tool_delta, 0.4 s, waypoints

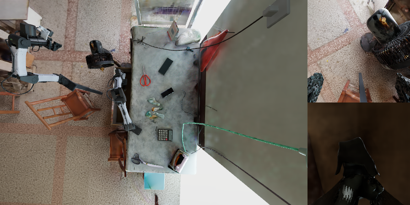R -338 1450 294, 1 100 -1, 100 -1 -3, 28. L -769 981 519, 27 88 40, 84 -2 -54, 94. Camera 1540, 0 100 5, 100 0 0

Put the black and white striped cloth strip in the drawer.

R500500498500500500540 L500500500500500500501
